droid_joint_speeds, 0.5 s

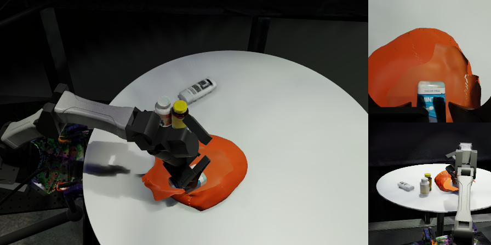R joints -12 137 137 -60 -19 -46, 546 -92 44, 53 22 -82, 58 -80 16, 74. Camera 583 -723 1172, -4 58 -81, 100 8 1

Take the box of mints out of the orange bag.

[0.00, 0.00, 0.00, 0.00, 0.00, 0.00, 0.00]
